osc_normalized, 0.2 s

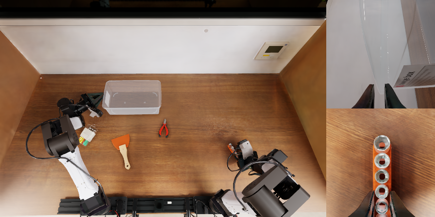R 221 -392 16, 51 24 -83, 39 -92 -2, 17. L 531 320 106, 62 -79 0, 1 0 -100, 12. Camera 26 -8 896, 47 -1 -88, -1 -100 1

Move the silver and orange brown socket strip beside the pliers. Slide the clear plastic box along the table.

[0.000, 0.000, 0.000, 0.000, 0.000, 0.000, 1.00, 0.002, -0.002, 0.000, 0.001, 0.004, 0.003, 1.00]
